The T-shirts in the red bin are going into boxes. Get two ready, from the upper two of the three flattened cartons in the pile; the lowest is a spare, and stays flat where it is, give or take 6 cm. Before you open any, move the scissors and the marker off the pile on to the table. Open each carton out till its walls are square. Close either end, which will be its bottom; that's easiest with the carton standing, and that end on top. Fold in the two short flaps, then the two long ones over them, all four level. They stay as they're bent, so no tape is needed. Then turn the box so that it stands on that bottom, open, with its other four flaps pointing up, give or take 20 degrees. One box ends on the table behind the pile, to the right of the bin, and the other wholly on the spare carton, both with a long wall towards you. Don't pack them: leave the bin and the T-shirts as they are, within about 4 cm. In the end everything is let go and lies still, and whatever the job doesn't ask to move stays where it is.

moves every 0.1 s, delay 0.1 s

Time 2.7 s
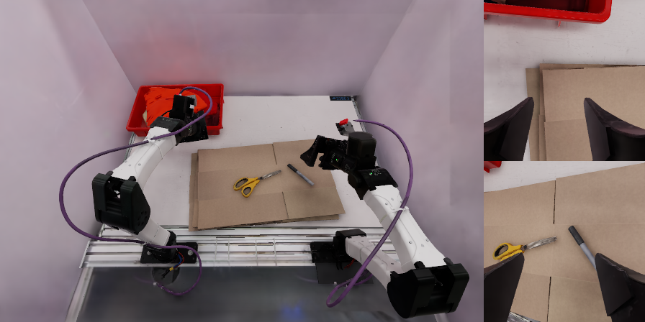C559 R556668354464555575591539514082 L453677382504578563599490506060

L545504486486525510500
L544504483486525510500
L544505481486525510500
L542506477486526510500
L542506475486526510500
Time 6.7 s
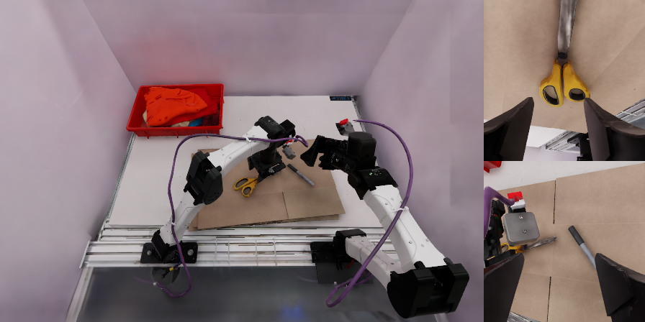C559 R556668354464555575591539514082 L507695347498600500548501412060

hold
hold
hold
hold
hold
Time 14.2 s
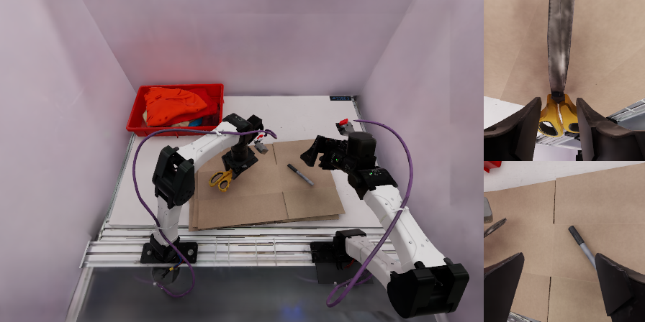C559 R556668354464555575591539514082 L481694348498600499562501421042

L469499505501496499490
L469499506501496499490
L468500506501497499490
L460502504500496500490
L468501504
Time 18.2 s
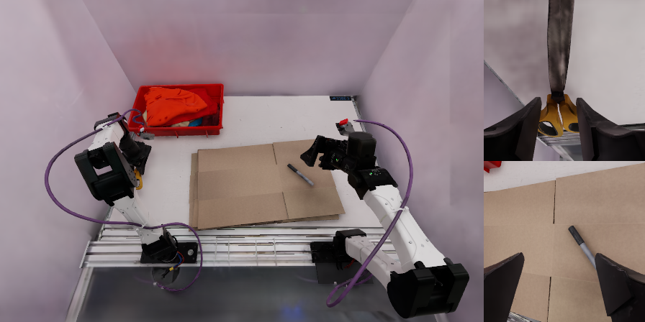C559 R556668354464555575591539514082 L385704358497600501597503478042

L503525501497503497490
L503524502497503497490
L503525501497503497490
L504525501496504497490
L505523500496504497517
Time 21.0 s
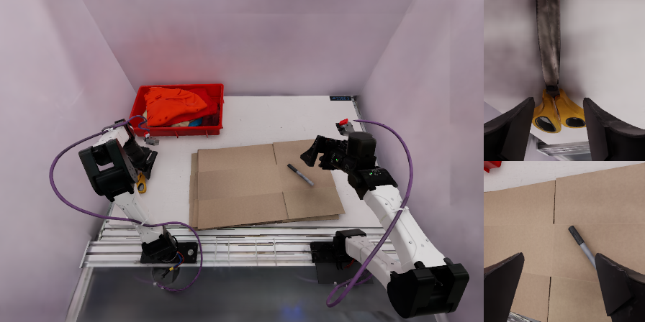C559 R556669354464556575591539514077 L386713357500600498597500475058

R497509505488492486470 L499455502
R497507505488489483482 L500447500
R499506503487488481483 L501443497
R501509500486487480494 L503441494
R501511498485486479500 L503455493
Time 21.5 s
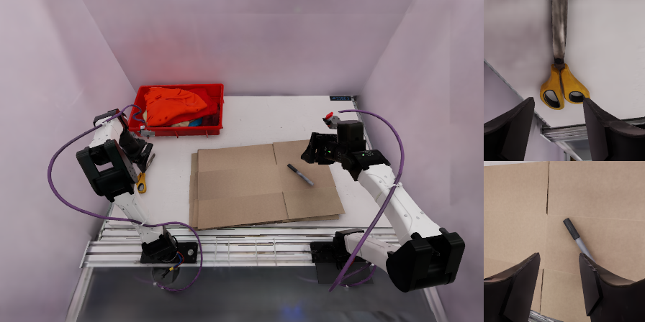C559 R554673357467573560594528519042 L385698360499600499597500475058

R502512496484485479500 L504471491
R503512494484484479500 L504485491
R504512493484484479500 L503491493
R504511492484483479500 L501491497
R504511491483482480500 L501492499
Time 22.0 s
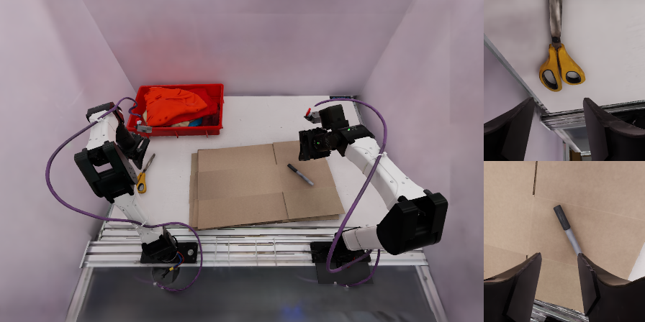C559 R552678359475589539594512532042 L385693358500600496597499475058

R504510491483481481500 L500492499
R505509489483481481500 L500493500
R506508488483480481500 L500495500
R506507487483480482500
R506509487482480482500 L500502500
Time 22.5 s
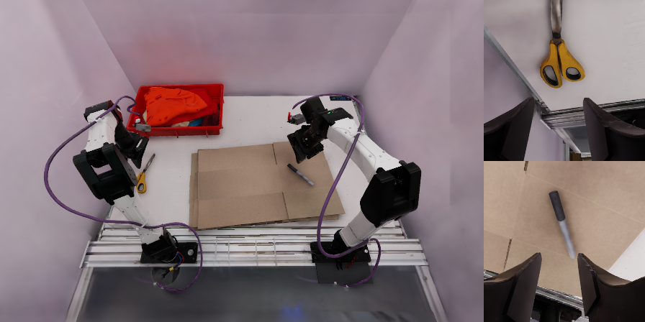C559 R551682359486597519587503549042 L385690358499600499597500475058

R507510487481480483500 L500503500
R508513487485484486500 L500503500
R508513488489488490500 L500503500
R509511488493492493500 L500503500
R508510490495495495500 L500503500
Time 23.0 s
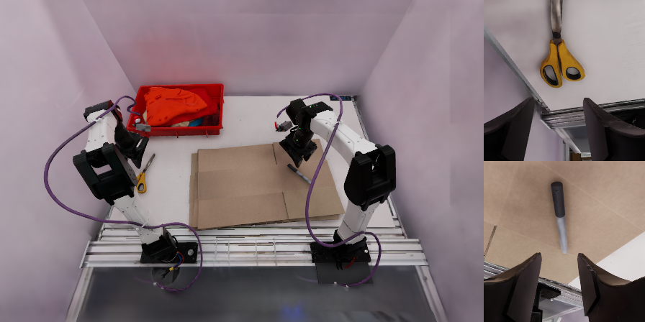C559 R551687358498600503577500564042 L385690358499600499597500475058

R507512490495496495500 L500503500
R505513491495496496500 L500503500
R504513494496496496500 L500503500
R503513494496497496500 L500502500
R503512494496497496500 L500502500
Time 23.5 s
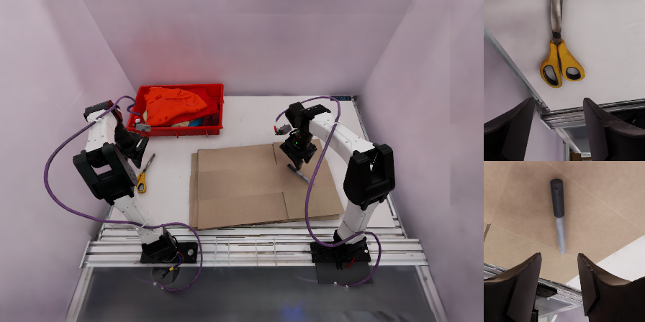C559 R552691357500600500575500566042 L385690358499600499597500475058

R503509494497497497500 L500502500
R504506494497498497500 L500502500
R504503494497498497500 L500502500
R504502494497498497500 L500502500
R504502494497498497500 L500502500
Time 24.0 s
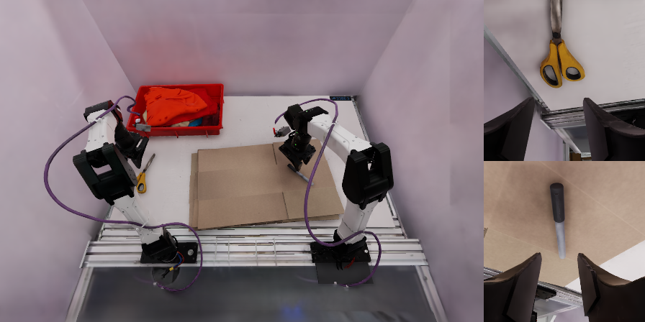C559 R552693357501600500575499567042 L386690358499600499597500475058

R504502494497498497500 L500502500
R503502494497498498500 L500502500
R503502494497499498500
R503501494497499499500
R502500495
R501500496
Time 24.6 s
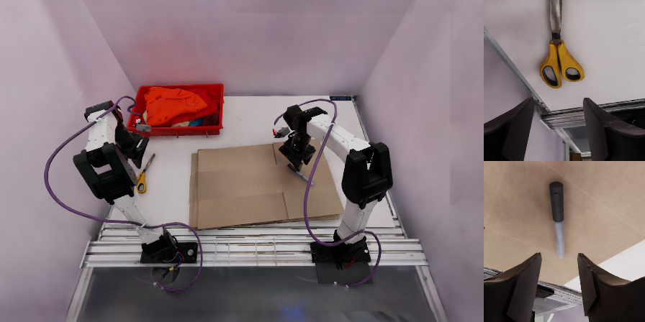C559 R552693357502600499573499568042 L386690358500600498597500475058

R501500498
hold
hold
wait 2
R499511500
R499520500501499500500
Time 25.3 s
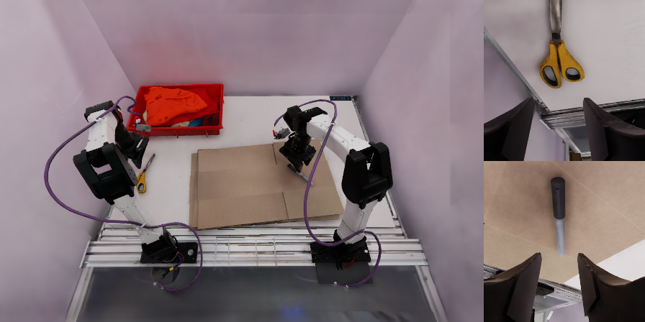C559 R553693356503600497573500568042 L386690358500600498597500475058

R499524501
R497523506503498501500
R495519510504498502500
R495516510504498502500
R495514509504499502500
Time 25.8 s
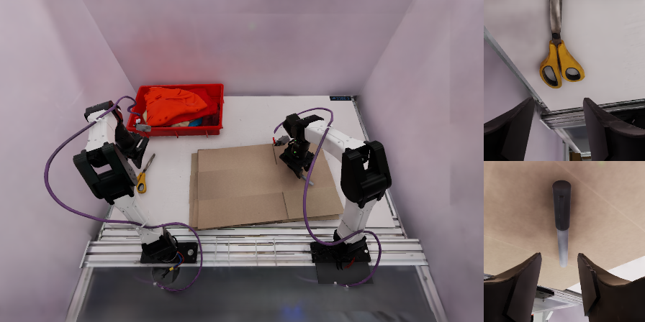C559 R554701353504600494572501569042 L386690358500600498597500475058

R495510508504499502500
R496509508504499501500
R496508508503499501500
R496509507503499501500
R496510506503500501500
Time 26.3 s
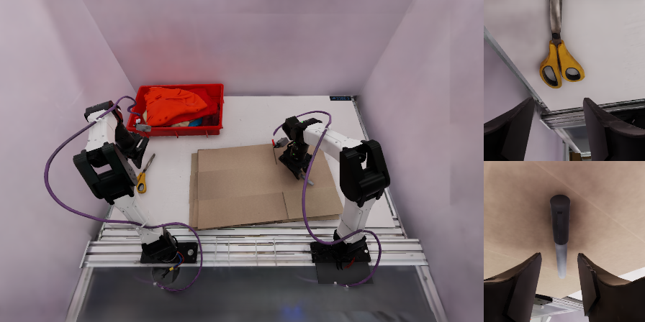C559 R553705354504600495572501569042 L386690358500600498597500475058

R497508506503500501500
R496504506503500501500
R496502507503500501500
R496501506503500501500
R497501506
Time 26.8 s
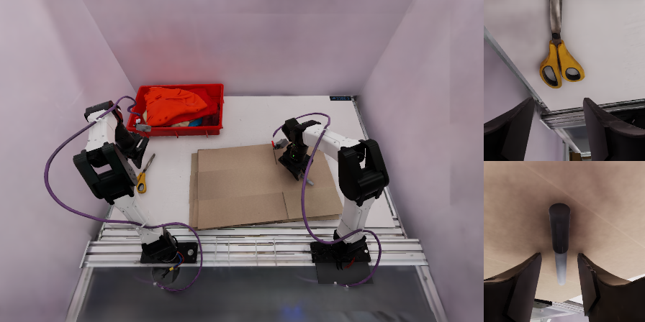C559 R553707354504600495572501570042 L386690358500600498597500475058

R497501505
R497501504
R498500503
R499500502
hold
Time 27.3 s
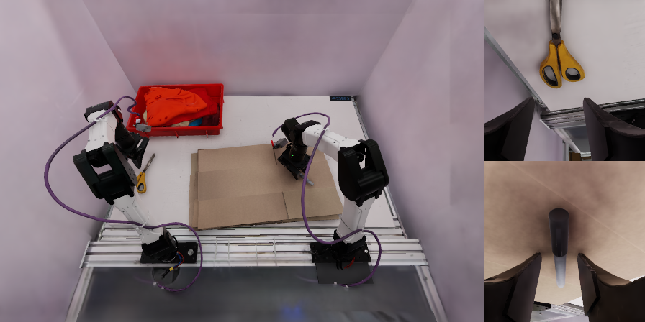C559 R553707355503600497572500570042 L386690358500600498597500475058

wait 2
R499500501500500500460
R499500501500500500460
R500500501500500500471
R500499500500500500487
R500499500500500500487
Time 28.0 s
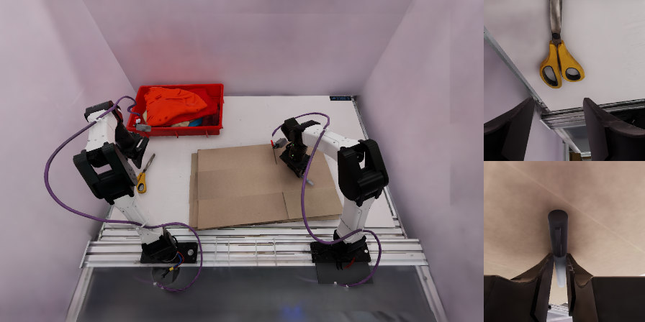C559 R552708355503600497571500570014 L386690358499600498597500475058

R500499500500500500487
R500489500
R500479500
R500462500
R500447500
R501455497
R503467493
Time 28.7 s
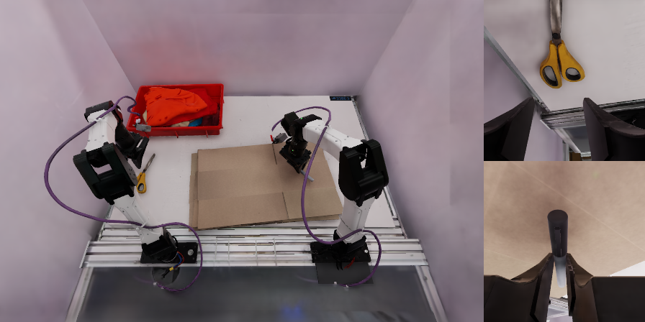C559 R551699358502600499571499570014 L386690358499600498597500475058

R505480490
R504484491
R502484495
R502485497
R501486498
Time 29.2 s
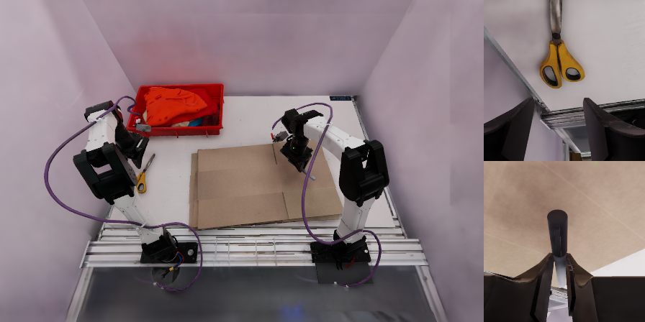C559 R552697356504600496572500570014 L386690358499600498597500475058

R500488500
R500493501
hold
R501503500
R500503500
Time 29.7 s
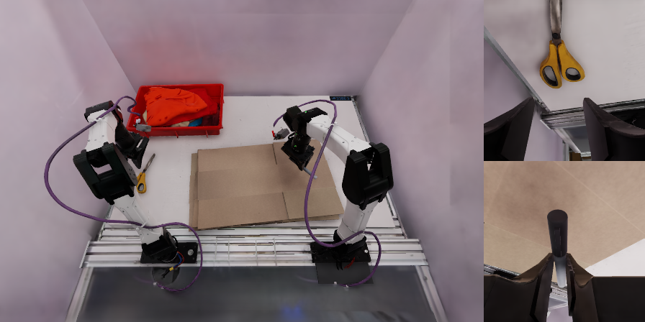C559 R552693356503600498571499570014 L386690358499600498597500475058

R500503500
R500503500
R500503500
R500503500
R500503500
R500503500
R501503499
R516502500499503500490
R531502501499506500490
R542502501499509500490
R549499501500510500490
R547495502502509501490
R545493503503507501490
R545494503503507501490
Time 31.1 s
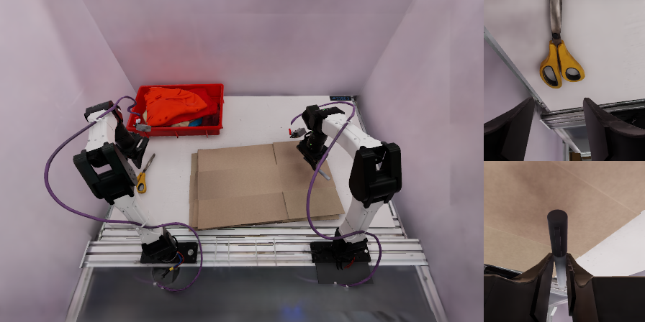C559 R568694356503600495580501560014 L386690358499600498597500475058

R546496503502507501490
R545497502502507500490
R545496502502507500490
R545496503502507500490
R545496504502507500490
